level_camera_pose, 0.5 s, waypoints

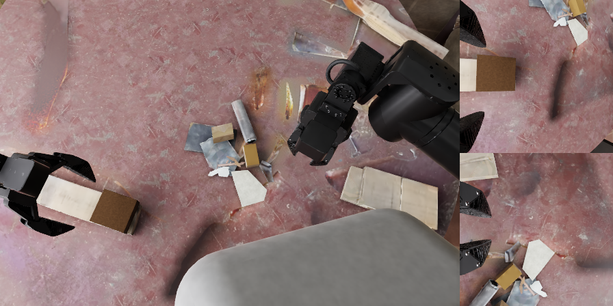R 155 740 232, -14 97 -22, -84 0 54, 32. L -282 729 129, 49 86 -16, -31 0 -95, 89. Camera 854, 0 95 31, 100 0 0
R539685308486597478416500554032 L430682282549586484469500405089

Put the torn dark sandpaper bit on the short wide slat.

R524696307500600493400500492031 L430682282549586484469500405090
